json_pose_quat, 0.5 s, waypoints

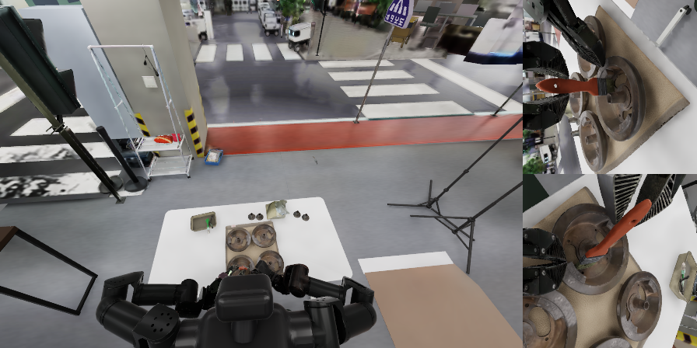R 320 -18 52, 46 55 -70, 77 -64 0, 0. L 313 48 138, 63 -47 -62, 62 78 4, 22. Camera -67 -39 1278, 69 -4 -73, -5 -100 0
{"right": {"position": [0.320, -0.018, 0.052], "rotation": [0.163, -0.835, -0.391, -0.352], "gripper": 0.000}, "left": {"position": [0.313, 0.048, 0.138], "rotation": [0.419, 0.305, 0.845, -0.129], "gripper": 0.022}}

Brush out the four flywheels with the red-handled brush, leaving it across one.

{"right": {"position": [0.317, -0.019, 0.050], "rotation": [0.162, -0.837, -0.392, -0.346]}, "left": {"position": [0.279, 0.064, 0.137], "rotation": [0.406, 0.307, 0.851, -0.128], "gripper": 0.000}}
